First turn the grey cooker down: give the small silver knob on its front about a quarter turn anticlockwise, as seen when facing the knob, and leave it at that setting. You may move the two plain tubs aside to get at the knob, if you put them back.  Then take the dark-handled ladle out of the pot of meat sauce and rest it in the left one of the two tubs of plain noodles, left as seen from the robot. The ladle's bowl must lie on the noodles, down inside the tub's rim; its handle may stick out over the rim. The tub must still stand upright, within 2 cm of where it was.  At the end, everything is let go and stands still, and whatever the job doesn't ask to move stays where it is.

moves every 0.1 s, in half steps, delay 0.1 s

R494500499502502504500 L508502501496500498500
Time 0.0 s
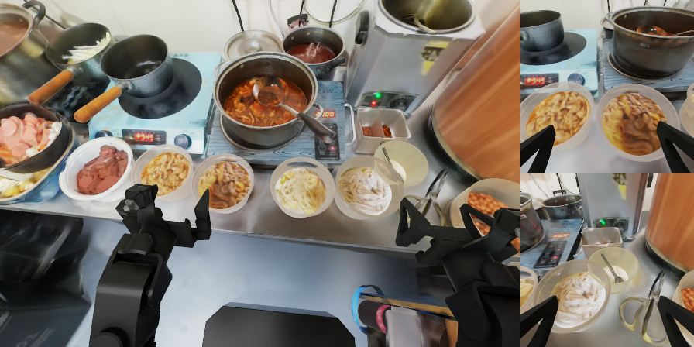C564 R574601278509535593599503490099e573615161 L461604287509538592599502489099e438614173

R488504497503504506500 L516506505492498499500
R473506494505510516487 L543506512488496495484
R459512492508514521488 L566504520483496491484
R447516487506514524481 L581502527481496488474
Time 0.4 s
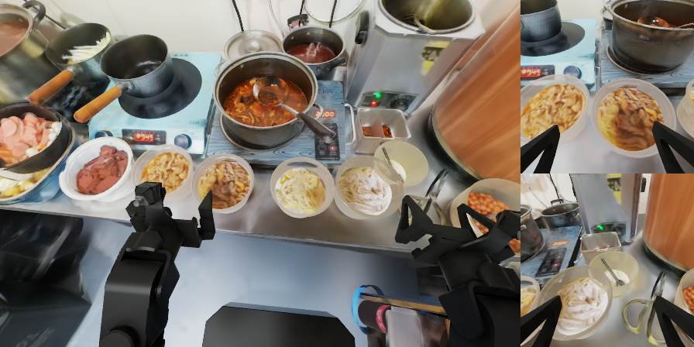C564 R572600278514529595598511482086e567615160 L467605288508545589600498492082e444615176

R447516487506514526488e444502485 L577512525477494490482
R457512490506512522494e473500488 L568512520481496492492
R453514492506508518488 L570514520481498492485e531496554
R455514492508512521487 L570520520477496494485e525492560
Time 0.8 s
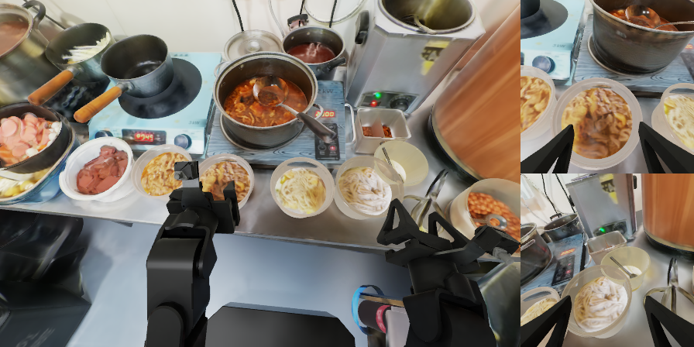C564 R565601276521524595593526473067e556616158 L480607291508558581599488499055e457615185

R449518490504510524494e467498493 L564514522482500498492
R451526490504510522488e483498493 L564520522483498493489
R468520497501502506487e510500497 L543518512488498497489e529494528
R469526495497504512494 L545522512488500497495e525492528
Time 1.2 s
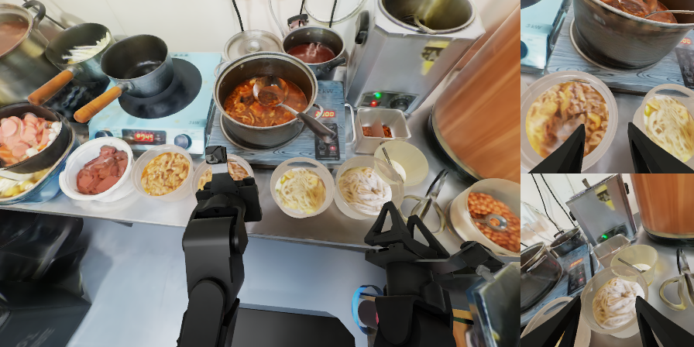C564 R558601274527521594585540467046e550616157 L491610294509566575599484502035e463614193

R464518497503506516500 L537520515488498499500
R469522495499504512500e502500502 L533516513490500499500
R467524495497502512491e516502505 L539514509492500499495
R482512500500498500491e520502502 L519512506494500501495e504496518
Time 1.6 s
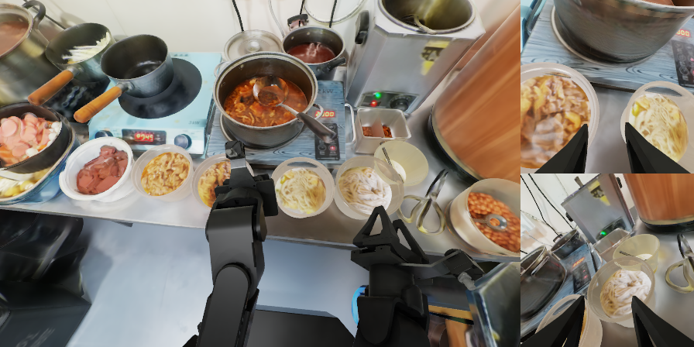C564 R554603273529520593580549464043e548615158 L495613295508570571598483505034e467613196

R482514502501500506495 L525514508494502501500
R476514500501502508500 L523510510494500501500
R476516498499502508500e509502509 L521514508492500501500
R476518498499502508500e521502512 L523510506e481494532
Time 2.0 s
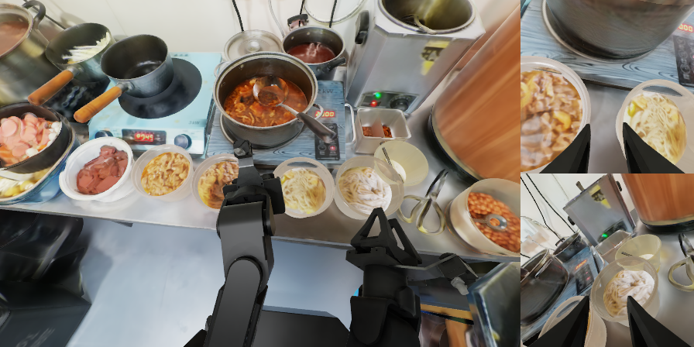C564 R552603273533520592575555462037e549616158 L499616296509573568598483506031e467613198

R482510502500498500500 L519508506496500500500e469492535
R486510503498500504500 L509508509499502506500
R482508504501500506500e522502516 L507512509496500502500
R480510502501500506500e526502520 L512514505494502501500e479492530
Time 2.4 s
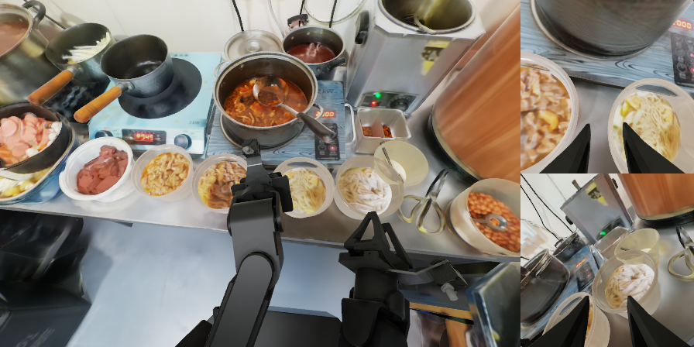C564 R550605271535521591571558460037e551616159 L502618296508574567598482507031e465612202

R485500507 L513508507e471490535
R495504507 L499500510501502508500
R495506507 L495502507
R495506507 L500504502
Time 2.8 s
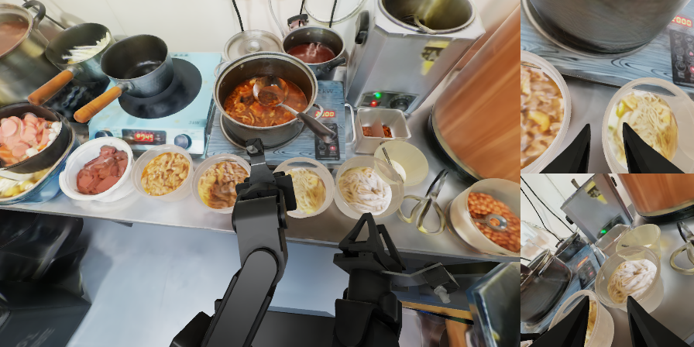C564 R549605272534520592572557461037e554616160 L504618297510575566598481507031e463611205

R496504504 L500502504
L500502504
L498500504
hold
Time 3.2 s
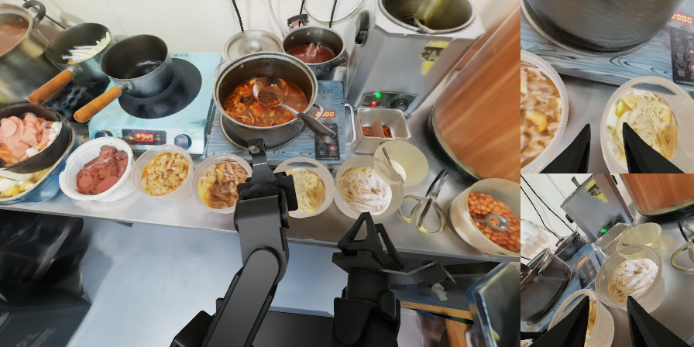C564 R548605272533520592573557461037e554616161 L504618297509575565598482507031e463611205

L496502500
hold
hold
hold
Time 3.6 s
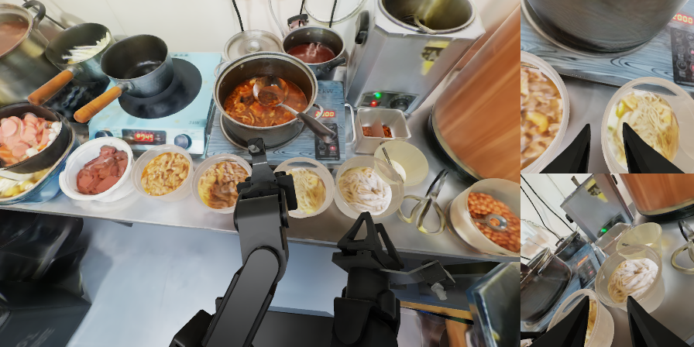C564 R548605272533520592573557461037e554616161 L504618297509575565598482507031e462611206

hold
L500504500
L500510500
L504524498
Re532502517 L506534495e476498506
Re538502521 L507544491e474498506
R500490504 L500542498
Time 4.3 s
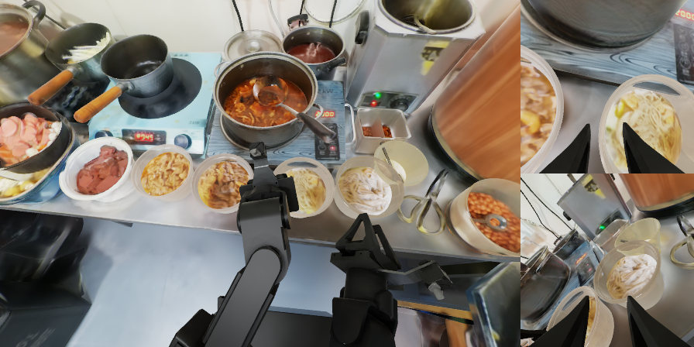C564 R548606272532521592573557462037e556616162 L504623297508575566598483507031e461611206

R500496498 L506530497
L507522493
Re519500512 L507514491498500496469e490500503
Re521500512 L507510493498500496469e490498505
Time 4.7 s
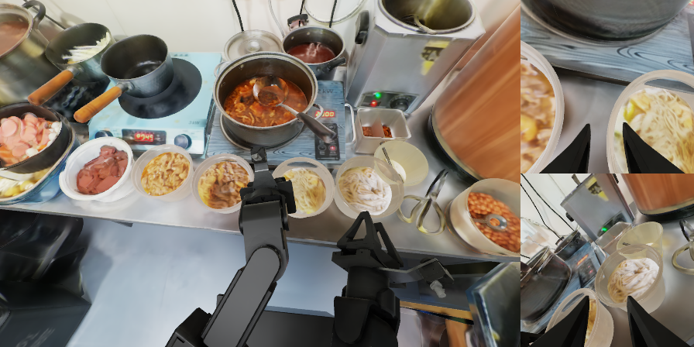C564 R548607272534521592572557460037e559616163 L505627297509575566598482508015e459610207

R498492504 L502506496498502500485
R506494501 L496506496498500498492
R504496500 L496506498498500498492
L498506496498500500492
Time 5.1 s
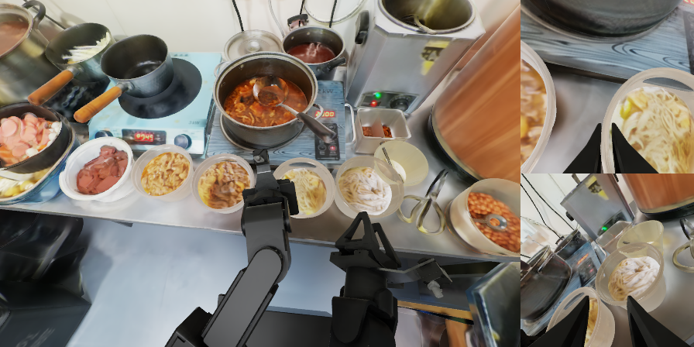C564 R548606272533520592573557461037e560616164 L505627297509575566598482507009e458610207

L497498494499500494492
L497492490499500488492
L498470482502500478492
Re517500513 L500454472503500470492
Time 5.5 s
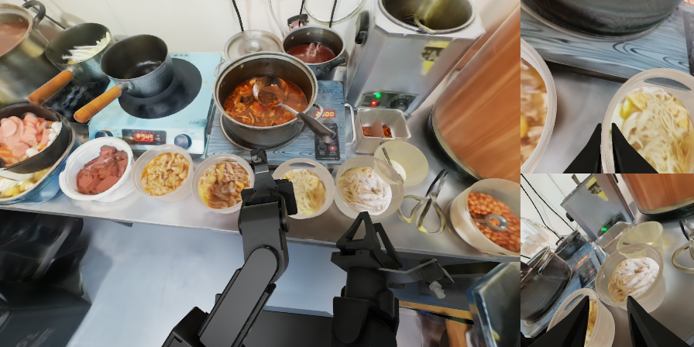C564 R548606272533520592573557462037e561616165 L505627296514575564597476507009e456611206

Re521498514 L497428466506498477492e478506484
R500494502 L497408470509498485493e480498502
L506404481513504489493
R498504498 L515396487513502491493
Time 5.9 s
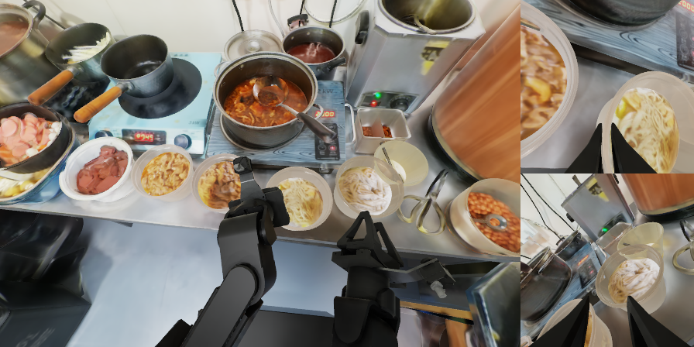C564 R548605273533520592573557462037e563616166 L502619289520576562594467509008e453611204

R500504498 L513394487511502493493
Re515498511 L516392495513504491493
R498502498e517498513 L487394507515502493493e474480546
R500496504 L461408511514500495493e454478544
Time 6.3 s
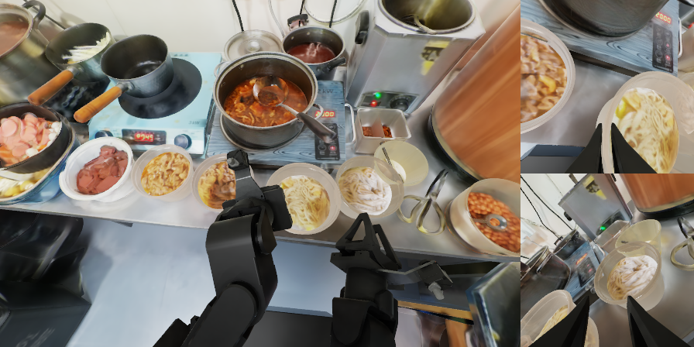C564 R548606272532521592573557462037e564616166 L502607285522576561593465509008e450610207

R504498502 L459430514514500499493
R494504503500502502500 L459452512512500495493
R488506503 L453462508509502491493
R480510506500502502500e493500517 L425462511510498495493
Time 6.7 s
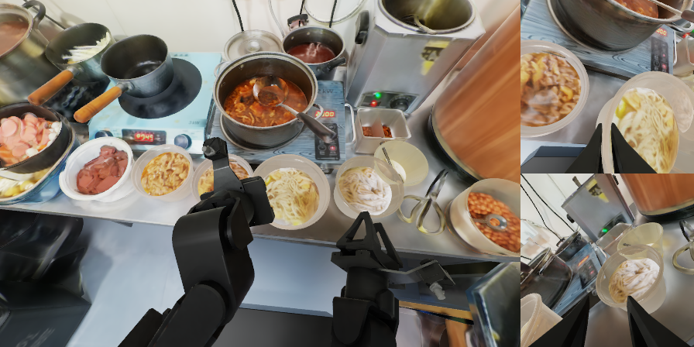C564 R548605272534519592573557462037e565616168 L493602287523575562594465506008e442607210

R480510506e496500518 L440470507508496497493
R465514511498500500500 L452474502508498497493e450486498
R455524512498504502500 L454476500505502493493e443484495
R437530516498504504500 L424474505508500499493
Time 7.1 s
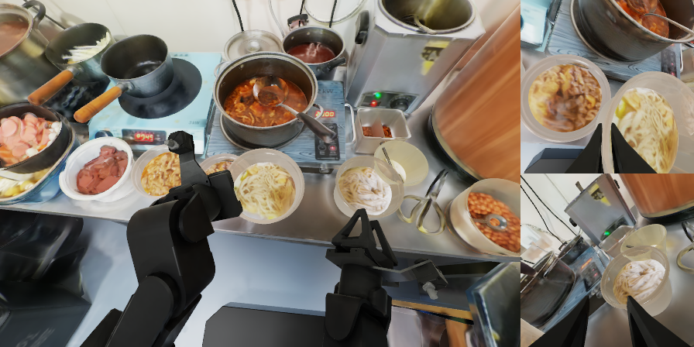C564 R544605274536517592571559461037e562616170 L481601289523574563593465507008e431605209

R455528510 L444474505508498497493
R457532518496502502500e480498528 L454474502508498497493
R454536524498504502500e477496534 L454478500508502495493e449482486
R445536533498502498500 L430476502508498497493e432474482
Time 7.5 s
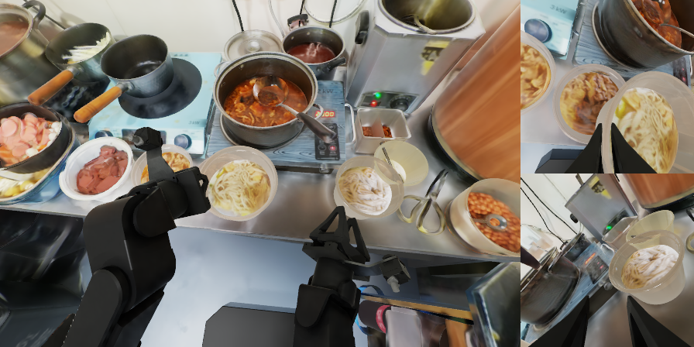C564 R537608277539515591568561460037e554616173 L471600290525573563593463506008e421602207

R455552538 L428474504508498501493
R470568547494500503500 L458474504508498497493
R493558535494504499500 L488480499506500495493
R503558536494504499500e516494545 L500484498506502495493e484490499
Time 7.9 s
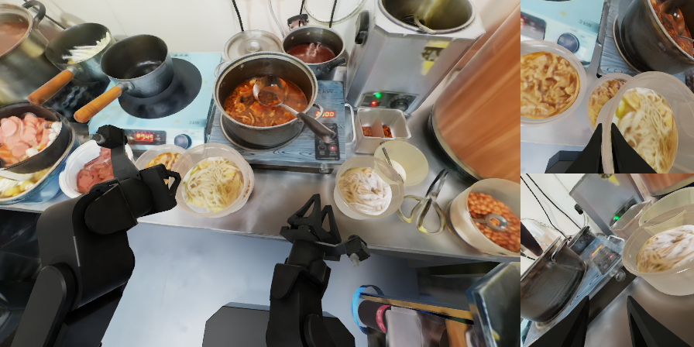C564 R530615285539515591567562460037e550615180 L459599291522573564593465508008e411598204

R502560546e525492554 L500482498e480486504
R512542545497498490500 L500484496
R517544535493500493500 L514482497506504499493
R517546533494500497500 L518480496506504497493
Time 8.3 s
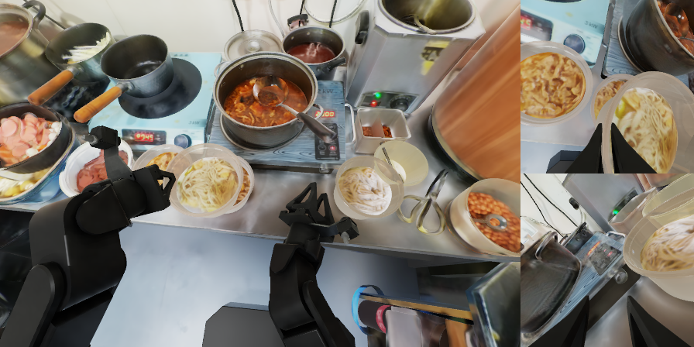C564 R529620293538515591567564462037e552613188 L457600291521574564593466509008e409596204

R523546532492502497500 L516480497506504497493
R520528522494504497500e525490536 L512482499e491490509
R518526517496504496500e529492532 L508490499e489488509
R516522519497498492500 L502490502
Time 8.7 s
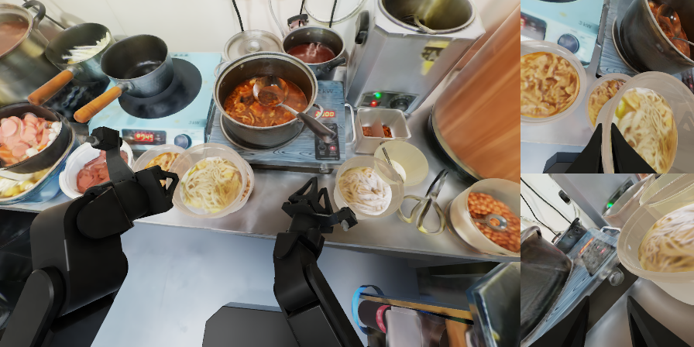C564 R533624299540516590566564460037e554612193 L460599290523573564593464506008e409596205

R511528515496500496500 L497488506
R509524511 L494490505
R511524511494502499500 L496494502
R509520507e520492520
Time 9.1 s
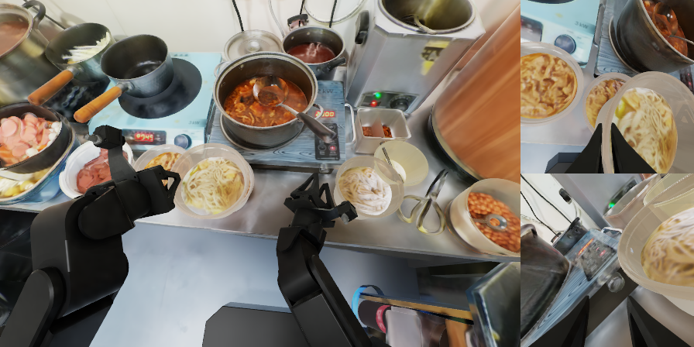C564 R533626302539516591567563460037e557611196 L459598291523572566593465506008e408595205

R511518509e524492522 Le489488507
R513514513499498492500 Le487488507
R511520507495500494500
R506522499494500497500 L504504498
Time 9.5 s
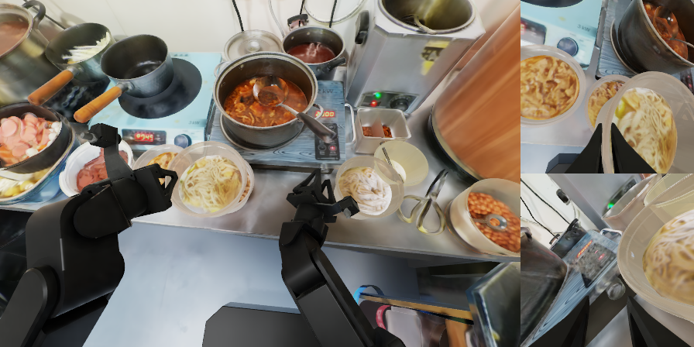C564 R535627304539516591566563460037e558610199 L458597291523572566593465506008e406594206

R504516498 L504504498
R506514497 L504504498
R506514499
R506514497
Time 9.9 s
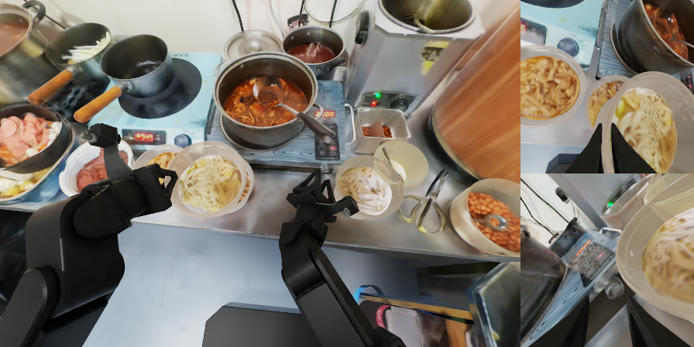C564 R535627304539516591566563460037e559610199 L459597291523572566593465506008e406593206

R506512499
R502508500
hold
hold
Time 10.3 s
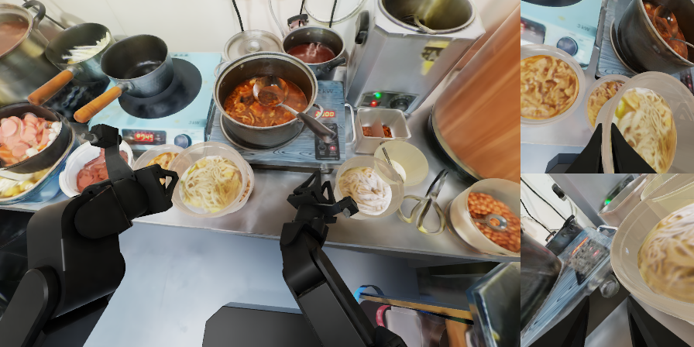C564 R535629304539517590567562459037e559610200 L459597291523572566593464506008e406593206

hold
R502500504
R507500507
R511500515
R516502517
R513504513
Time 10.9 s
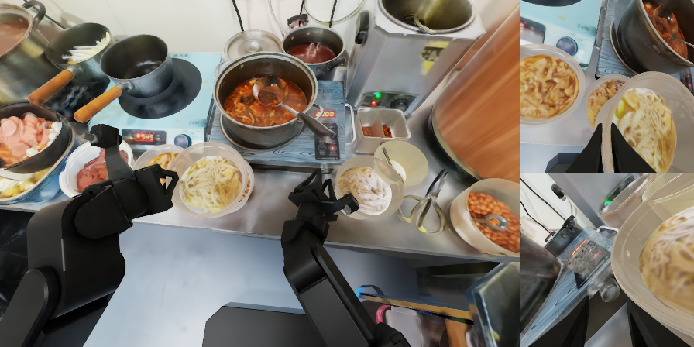C564 R536628306539517590567562459037e560609202 L459597291523572566593464506008e406593206

R511504511e516492519
R511506511e518490521
R512496517
R507502511
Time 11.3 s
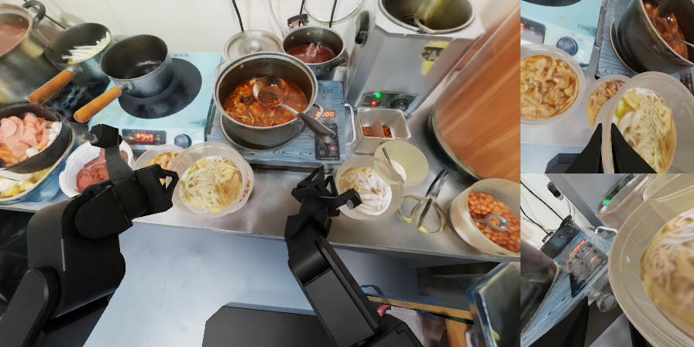C564 R538629309539517590567562459037e562607205 L459597291523572566593464506008e406593206

R505504508
R505502506
R504502502
hold
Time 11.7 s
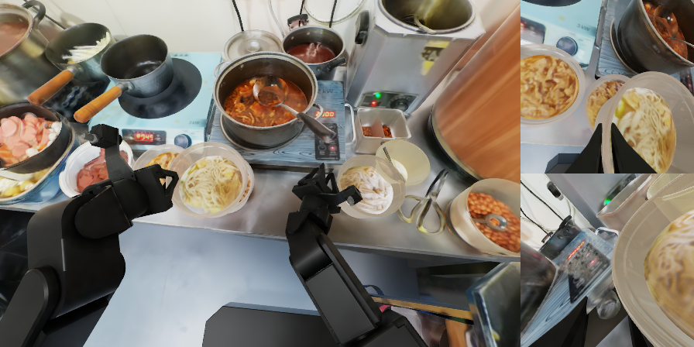C564 R539630310539517590567562459037e562607206 L459597291523572566593464506008e406593206

hold
R502502500500502500478
R502502500500502500478
R500500500500500500490
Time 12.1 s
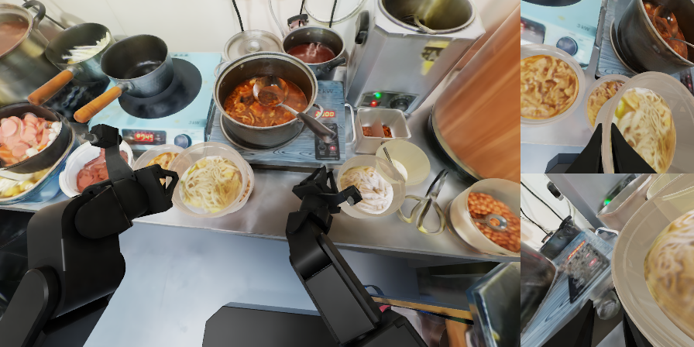C564 R539630310539517590567562459025e562607206 L459597291523572566593464506008e406593206

R498500500500500500491
R500500500500500500491
R500500500500500500491
R500500500497500492490
R500500500495498484490
R500500502492496475490
R500498502489494467490
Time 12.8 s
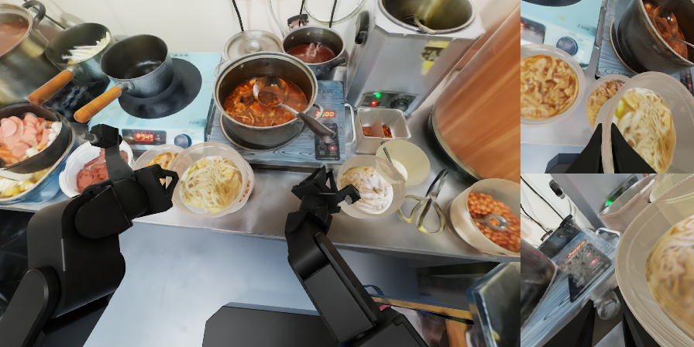C564 R538629310540516590573554458025e563606208 L459597291523572566593464506008e406593206

R500498502487494463490
R502500502489494465490
R502500502489494465490
R502500502487494465490
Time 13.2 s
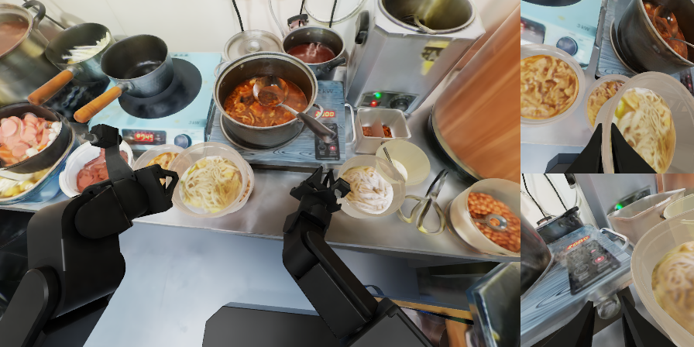C564 R538629310541515590585530457025e564603213 L459597291523572566593464506008e406593206

R502500502485494465490
R502500502483494465490
R502500502483494465490
R502502502483494465490
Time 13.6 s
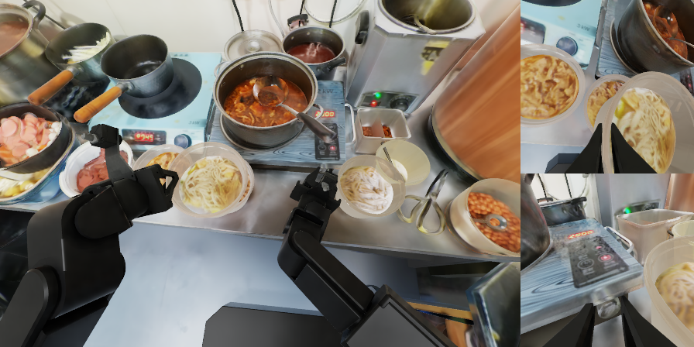C564 R538629310541517590591503458025e565598220 L459597291523572566593464506008e406593206

R502502502483494465490
R504502502483494463490
R502502502483492463490
R504502502483492465490
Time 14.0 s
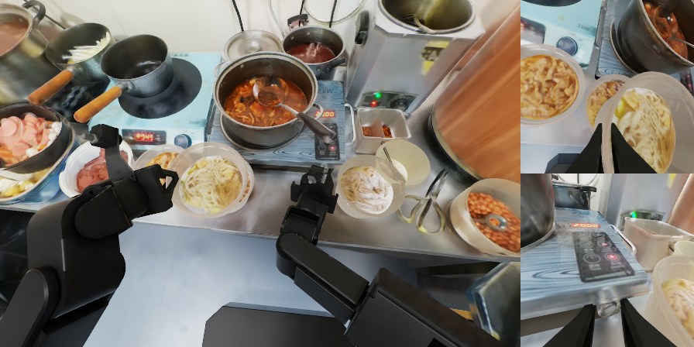C564 R537629310542520589590476463024e565590229 L459597291523572566593464506008e406593206

R504502502483492465490
R504502502481492466490
R506502501481492466490
R506500501483490463490
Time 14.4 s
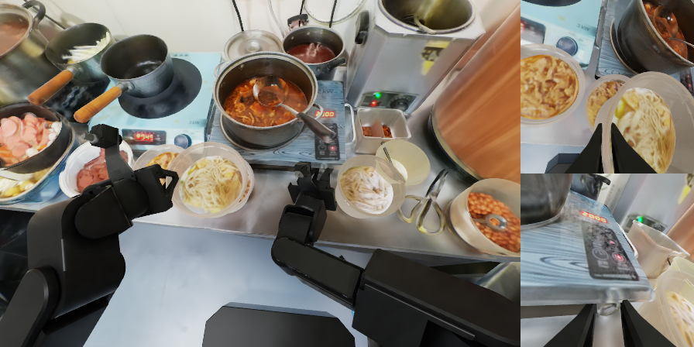C564 R537630310543523587583452472024e562580238 L459597291523572566593464506008e406593206

R506500503483490465490
R504500504481492466490e480462526
R506500503485494471490e487478515
R510504501490496479490
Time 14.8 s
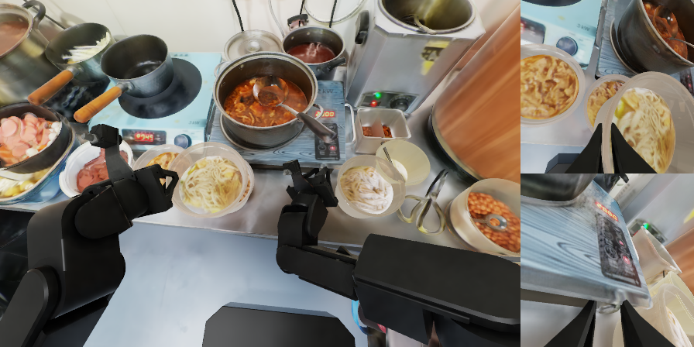C564 R536630310543525587572432484024e559572244 L459597291523572566593464506008e406593206

R508500503495498488514
R508498503500500496510
R508500501500502498507
hold
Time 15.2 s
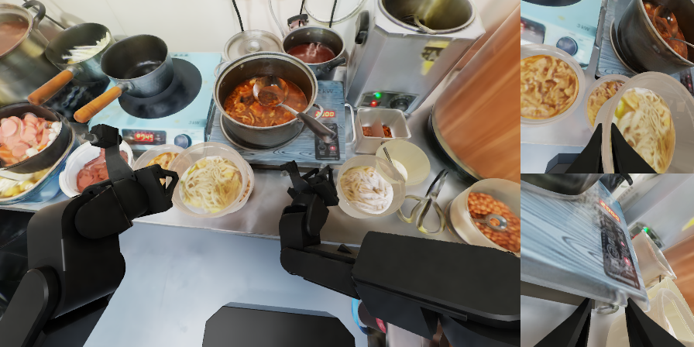C564 R537630310544525586569429486033e558571245 L459597291523572566593464506008e406593206

hold
hold
R493498495
R491496489
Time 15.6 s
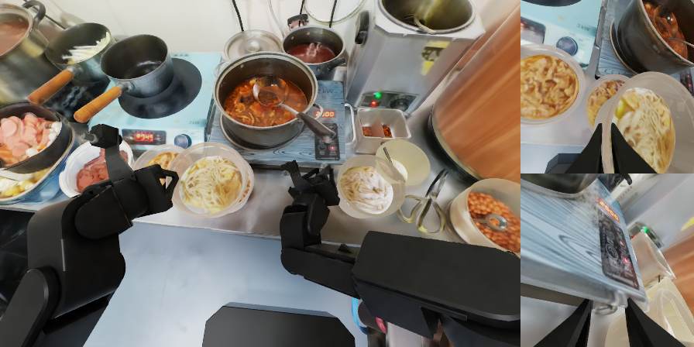C564 R538630310545525586568428486033e558571245 L459597291523572566593464506008e406593206

R480492476502498504500e508508495
R473488462505498506500e510510495
R482502453506502518500
R478502456508500523500
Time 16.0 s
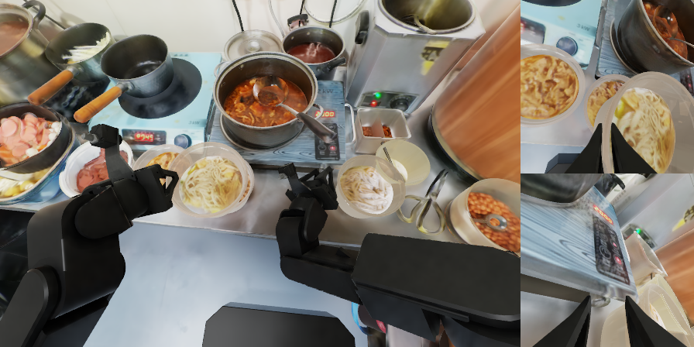C564 R536626307545521587570431480033e559573243 L459597291523572566593464506008e406593206

R473512448509500531500
R475518446509502535500
R487524445509508537500
R486512451511506537500
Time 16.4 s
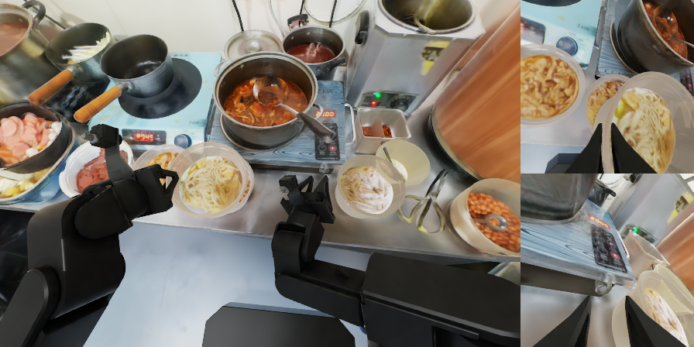C564 R532625299541519589582449473033e564583236 L459597291523572566593464506008e406593206

R482500457511506539500
R483488461513504539500e515574416
R489484467511504537500e513570415
R495486466507504538500
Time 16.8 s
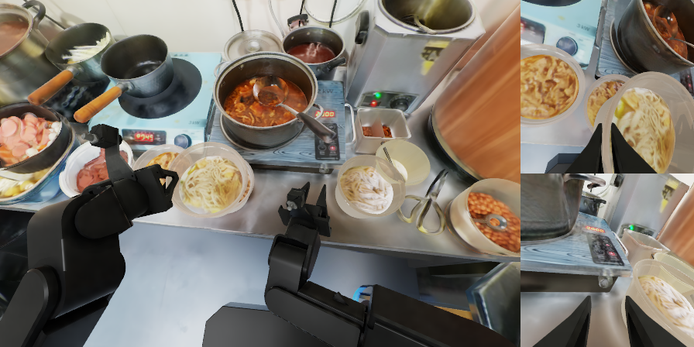C564 R530622294540517590590472466033e568595223 L459597291523572566593464506008e406593206

R490480481508502527500
R489478489506500520500e494532452
R491490493501500512500e493524464
R492508483497502512500
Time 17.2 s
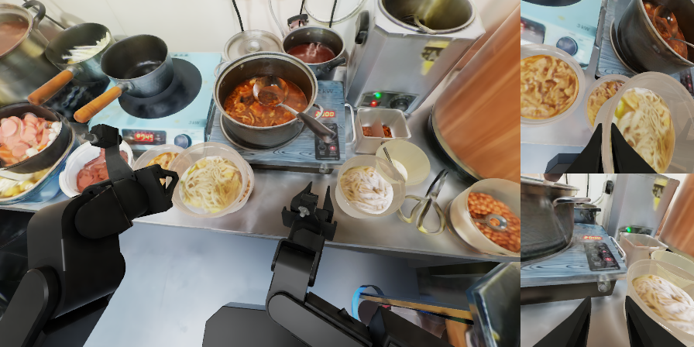C564 R531618293539516591592484463033e569601215 L459597291523572566593464506008e406593206

R487502489499498506500
R485498491
R485498491
R487496493
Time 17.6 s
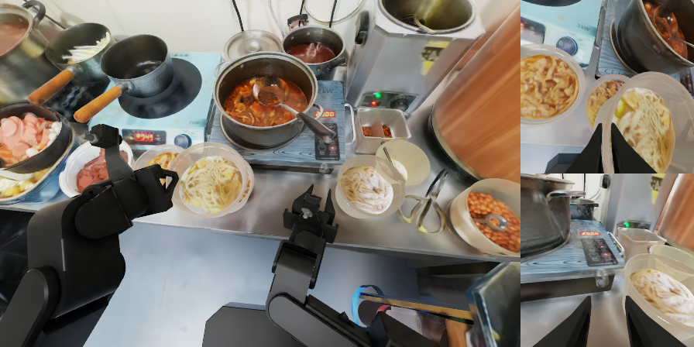C564 R531618292539517591592485464033e568602213 L459597291523572566593464506008e406593206

R489500491
R493502495
R496502496
hold
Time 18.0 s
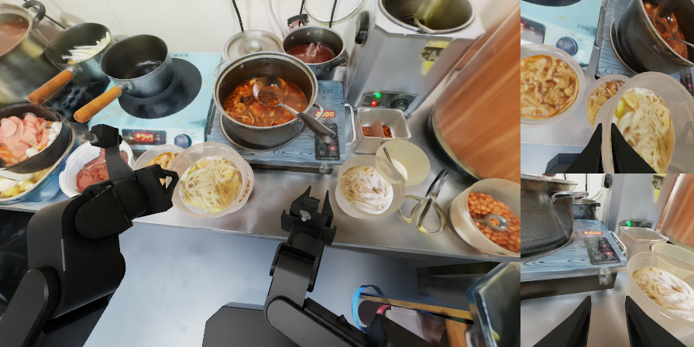C564 R529618291538518591592486464033e568603212 L459597291523572566593464506008e406593206

hold
hold
hold
R502488500500502504500
R504478500501502508500
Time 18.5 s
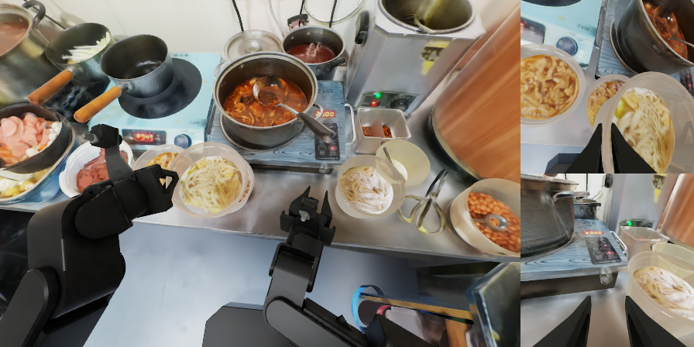C564 R529619291538520591593487465033e568603212 L459597291523572566593464506008e406593206

R508446499505502514500e509506489
R514426499506504520500e513506485
R518454498502504518500
R514450497503502514500 L512500499498500498493
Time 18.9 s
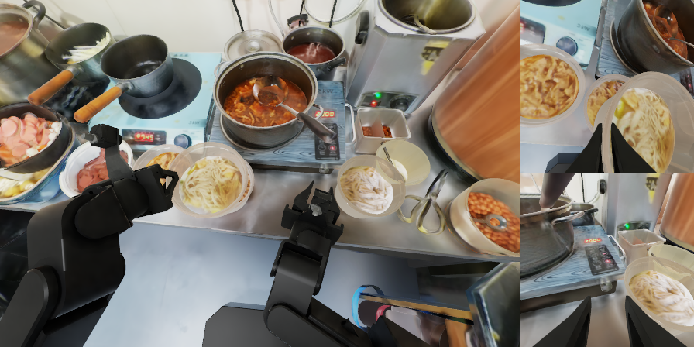C564 R529608290536522590593498463033e568604211 L459597291523572566593464506008e406594206

R520440496502504518500e500510482 L524500498
R522422500508504519500e494516474 L534496499
R524430494502510528500 L556490501500502496493e525500538
R507432493502504526500 L572486502e534498549
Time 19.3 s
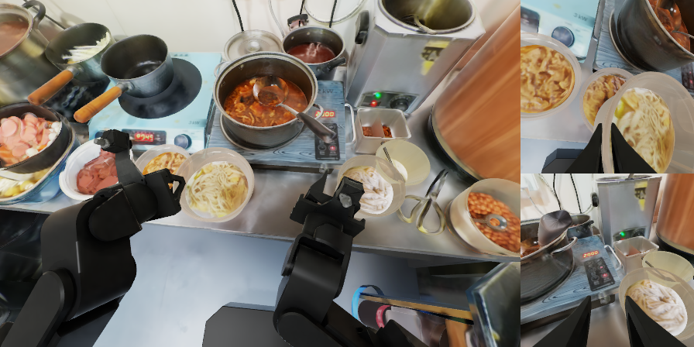C564 R533597289536527589591510460033e568605209 L464600289523574563593463510008e409594209

R508424499506504524500e475506494 L581484503502504498493
R514432503508504521500e473506492 L584490497
R512452501504506528500 L582494497
R510466501500504524500 L582496497
